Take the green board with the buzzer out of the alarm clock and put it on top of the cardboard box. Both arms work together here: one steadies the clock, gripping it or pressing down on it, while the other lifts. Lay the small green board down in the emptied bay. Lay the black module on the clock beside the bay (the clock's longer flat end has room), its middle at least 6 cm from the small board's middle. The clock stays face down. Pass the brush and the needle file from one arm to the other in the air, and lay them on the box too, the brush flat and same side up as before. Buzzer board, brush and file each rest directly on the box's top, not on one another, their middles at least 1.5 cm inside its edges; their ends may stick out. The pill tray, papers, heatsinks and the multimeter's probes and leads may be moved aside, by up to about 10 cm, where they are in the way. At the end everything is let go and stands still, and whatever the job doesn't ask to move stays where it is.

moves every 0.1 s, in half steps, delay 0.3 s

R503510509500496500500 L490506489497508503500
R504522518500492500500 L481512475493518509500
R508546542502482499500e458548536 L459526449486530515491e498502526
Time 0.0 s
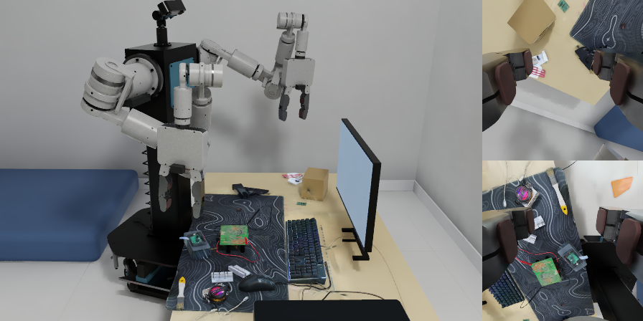C520 R451669592495600499406496533101e461627637 L560642791493600502411495454102e543600825

R513564561501474497500e437564556 L441536428481536519491e495510529
R511580574500468500500 L431544423478538521500
R515588586502464499500 L426548409474538522495
R515590592504462499500e386576557 L420550405469534521491
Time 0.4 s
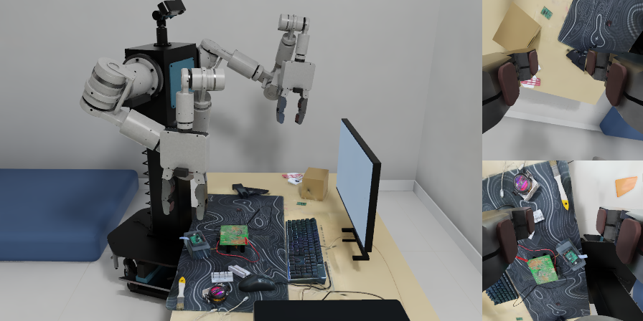C520 R453675598496600499403496526101e455632643 L554646782486599496406485471090e542602825

R511590587502464499500e379574536 L419550403467532520495e474564492
R509592586500464500495 L420550405467530520496e468568494
R509592586502464499495 L421550407467526520493
R508584584504466499500e397530532 L420550405466522518500
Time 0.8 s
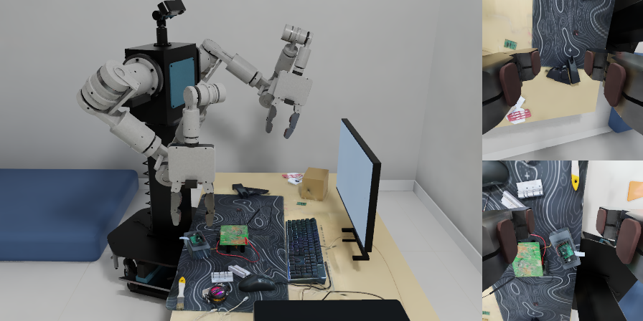C520 R458692616498600499400498501101e436645658 L538656763469593483405469502082e538613823

R507576574502470499500 L420550405465518516493
R503554550500478500500 L418550406464514517487
R499534534501486502500 L418550406464512517495
R500514517500494500500 L419552408465508514500
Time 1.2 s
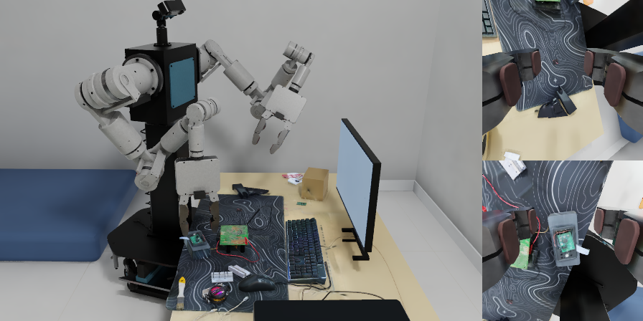C520 R462710632500600500403500478096e414653666 L522666743453582468413461529073e530628820

R498504505 L417554408465506514492
Re499508485 L415556409466502512487
Re499508485 L417556408468498511493
L416556411467496509495
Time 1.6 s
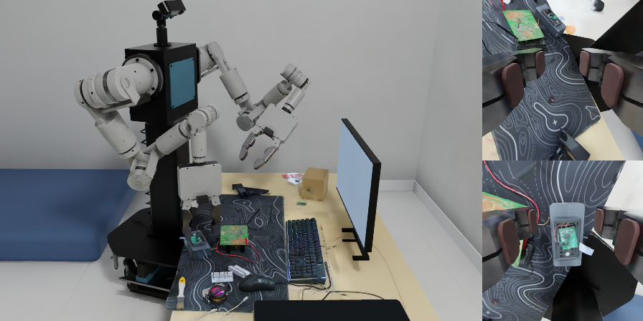C520 R462716637500600500405500470096e407655669 L505676722442566452420463547061e515645818

L416556411469492509495
L416558411470488506493
L416558411472486504494
L414556411475484500500
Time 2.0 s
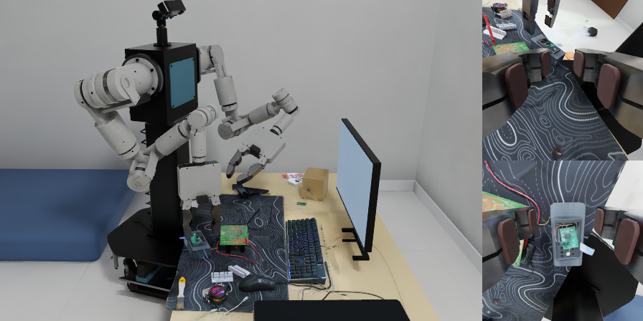C520 R462716638500600500405500470096e407655667 L489688702439548437421472554045e493659816

L414556411478482499493
L411556410482478496492
L411556410483474493500
L414552418486472490492e358486524
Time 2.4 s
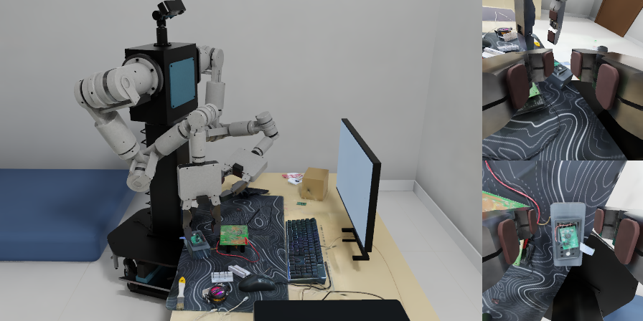C520 R462716638500600500405500470096e406655667 L473699683447534422415483550030e465667815

L420548424492472488500e371478532
L435538453495474487506
L455522469498474488500
L476512487500486494505e454482525
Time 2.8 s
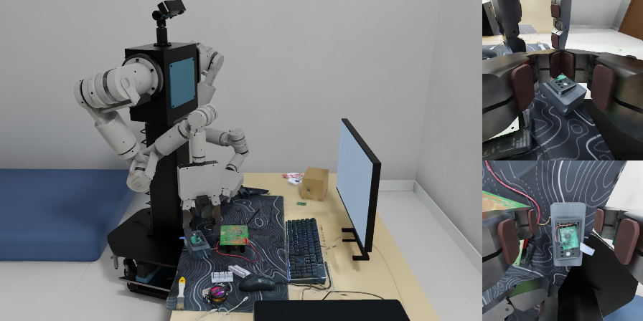C520 R463716638500600500405500470096e406655667 L457710664467527410406496533020e435666816

L487502498e505502526
L498506505
L499504503
L501504502
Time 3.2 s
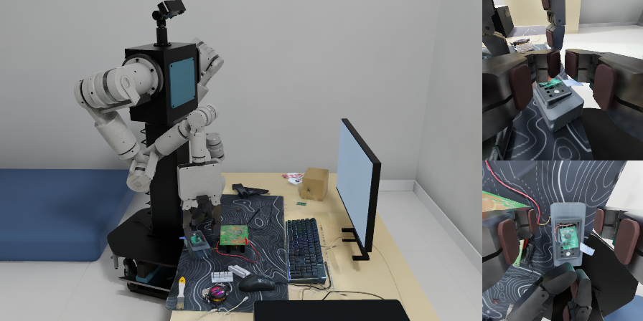C520 R463716638500600500405500469096e406655667 L450713657481527406402503520020e417661819

L501504502
L498504501
hold
hold
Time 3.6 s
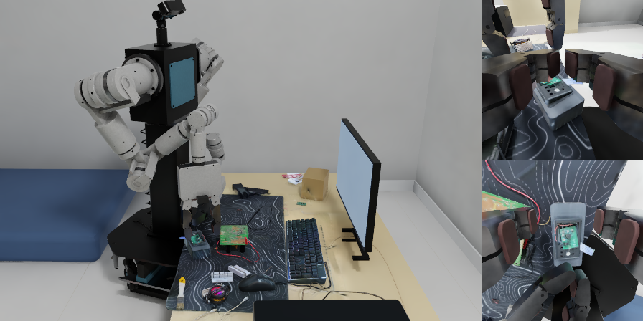C520 R463716638500600500405500469096e406655667 L450714658481527406402504521021e418662820

hold
hold
hold
hold
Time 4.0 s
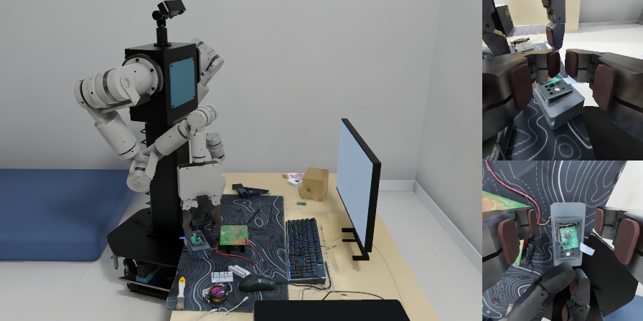C520 R463716638500600500405500469096e406655667 L450714658481527406402504521020e418662820

hold
hold
hold
hold
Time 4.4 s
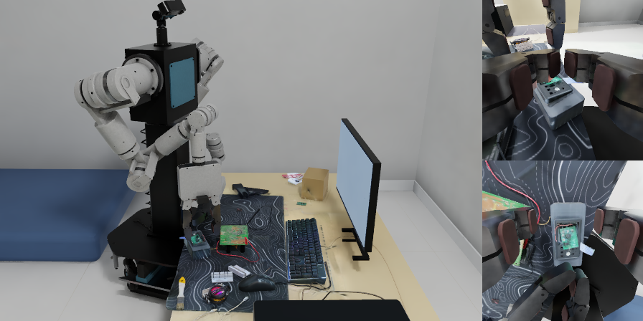C520 R463716638500600500405500469096e406655667 L450714658481528406402504521020e418662820

hold
hold
hold
hold
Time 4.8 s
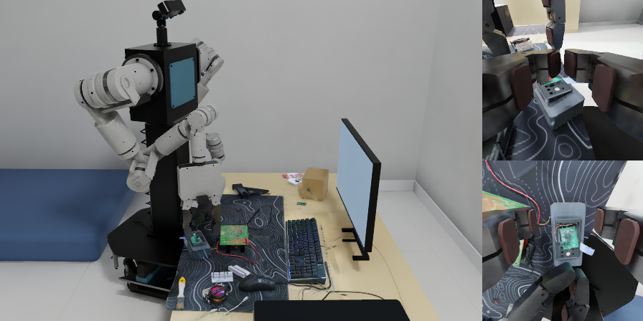C520 R463716638500600500405500469096e406655667 L450714658481528406402504521020e418662820

hold
hold
hold
hold
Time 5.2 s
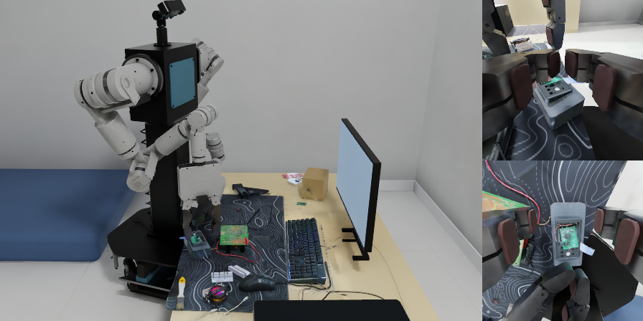C520 R463716638500600500405500469096e406655667 L450714658481528406402504521021e418662820

hold
hold
hold
hold
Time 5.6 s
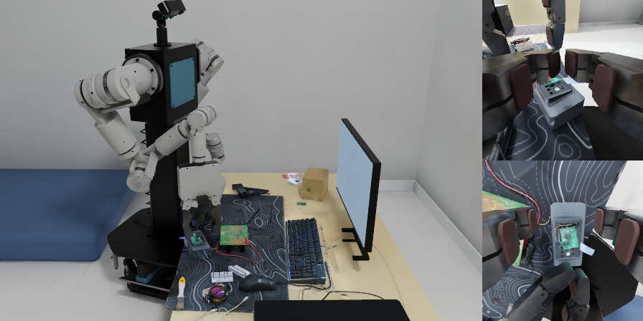C520 R463716638500600500405500469096e406655667 L450714658481528406402504521020e418662820

hold
hold
hold
hold
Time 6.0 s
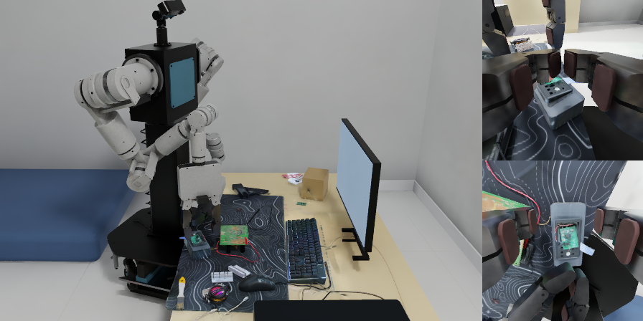C520 R463716638500600500405500469096e406655667 L450714658481528406402504521020e418662820

hold
hold
hold
hold
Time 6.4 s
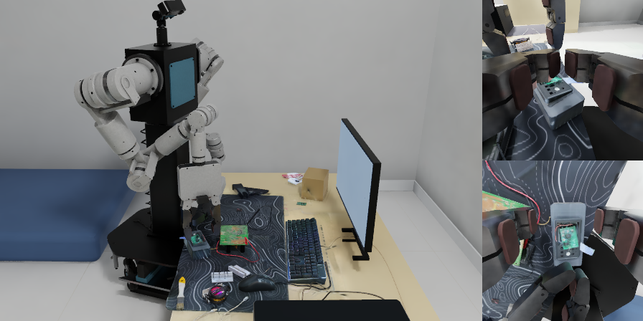C520 R463716638500600500405500469096e406655667 L450714658481528406402504521021e418662820

hold
hold
hold
hold
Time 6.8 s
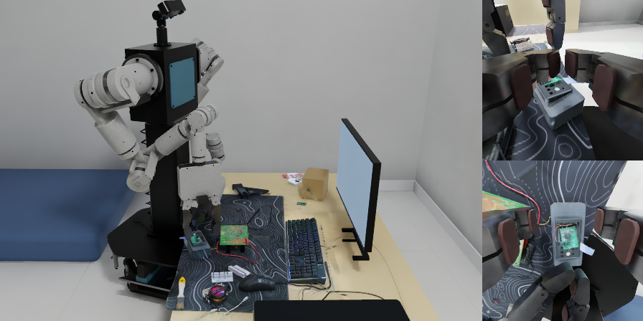C520 R463716638500600500405500469096e406655667 L450714658481528406402504521020e418662820

hold
hold
hold
hold
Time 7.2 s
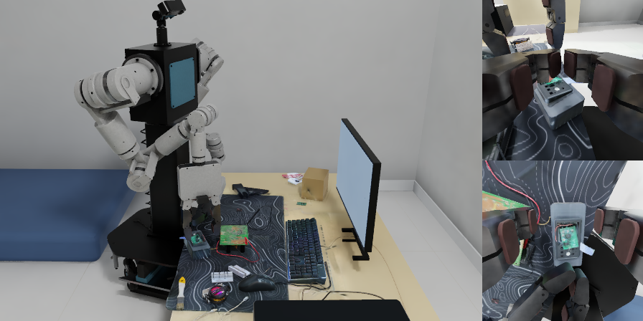C520 R463716638500600500405500469096e406655667 L450714658481528406402504521020e418662820

hold
hold
hold
hold
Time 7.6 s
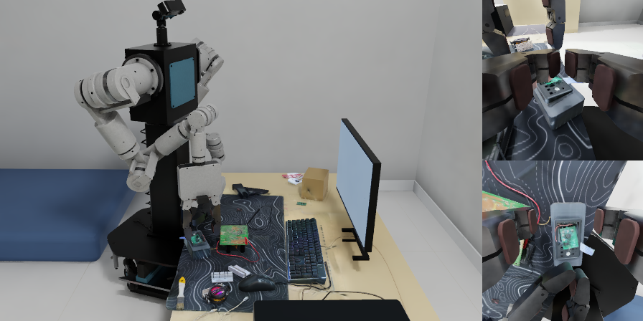C520 R463716638500600500405500469096e406655667 L450714658481528406402504521021e418662820

hold
hold
hold
hold
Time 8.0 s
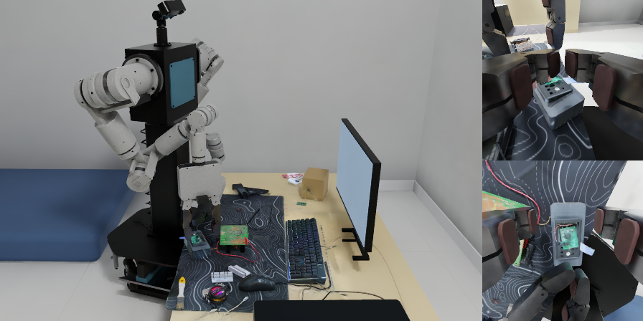C520 R463716638500600500405500469096e406655667 L450714658481528406402504521020e418662820

hold
hold
hold
hold
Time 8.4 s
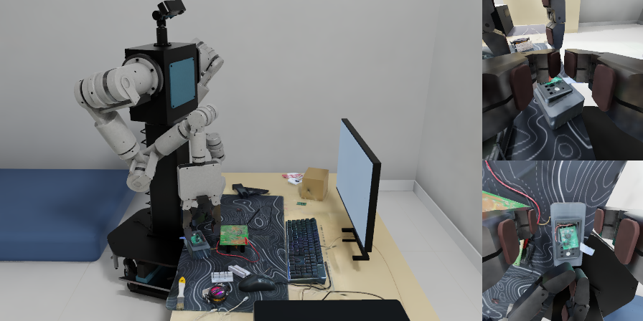C520 R463716638500600500405500469096e406655667 L450714658481528406402504521020e418662820

hold
hold
hold
hold
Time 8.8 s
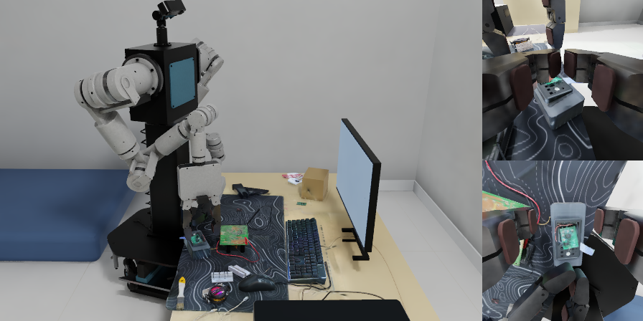C520 R463716638500600500405500469096e406655667 L450714658481528406402504521020e418662820

hold
hold
hold
hold
